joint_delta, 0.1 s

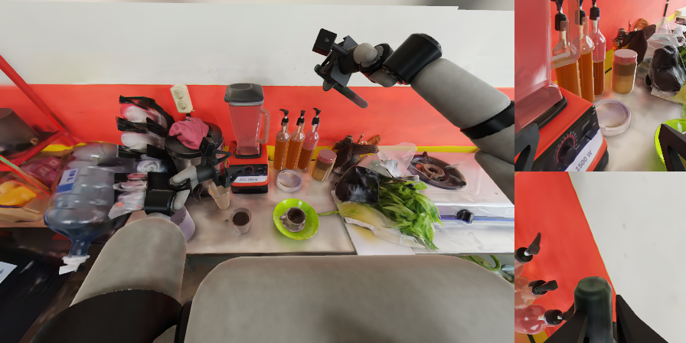R joints -44 55 -19 -125 6 41 -33, 643 -151 496, 84 35 -41, 52 -36 78, 18. L joints 26 29 20 -142 24 26 -55, 480 129 261, 56 -82 -12, -82 -57 0, 89. Torso joints 691. Base. Camera 66 60 636, 70 -1 -71, -1 -100 1

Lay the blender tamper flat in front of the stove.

R500522487506483480485482 L500500500500500500500501 B500500500
